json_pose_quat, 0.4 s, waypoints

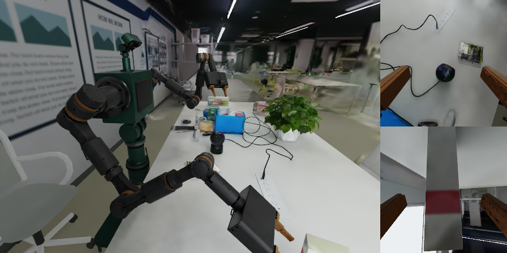R 630 -655 143, 77 -29 -58, 35 94 0, 71. L 504 152 364, 26 -58 -77, -86 -50 8, 72. Camera 429 -985 567, -9 94 -34, 100 10 0
{"right": {"position": [0.630, -0.655, 0.143], "rotation": [0.453, 0.155, 0.874, -0.083], "gripper": 0.071}, "left": {"position": [0.504, 0.152, 0.364], "rotation": [0.201, 0.823, -0.458, 0.271], "gripper": 0.072}}

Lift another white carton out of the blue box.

{"right": {"gripper": 0.072}, "left": {"position": [0.569, 0.369, 0.276], "rotation": [0.055, 0.961, -0.114, 0.245]}}
